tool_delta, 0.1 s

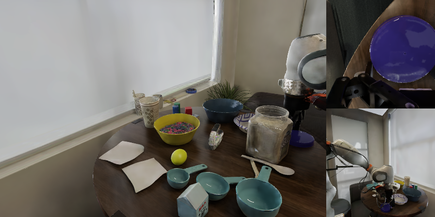R 431 401 629, 1 100 0, -78 1 -63, 87. Camera 408, -3 38 93, 100 8 0

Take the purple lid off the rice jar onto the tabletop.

R500500500500500500460
